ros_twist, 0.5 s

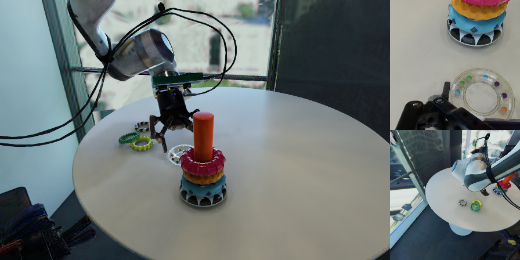R 554 54 31, -27 -73 -62, -94 34 1, 88. Camera 205 -433 414, 55 68 -48, 78 -63 0

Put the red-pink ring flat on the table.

twist: {linear: {x: -0.031, y: -0.120, z: 0.125}, angular: {x: -0.63, y: 0.27, z: -0.18}}
gripper: {position: 0.088}
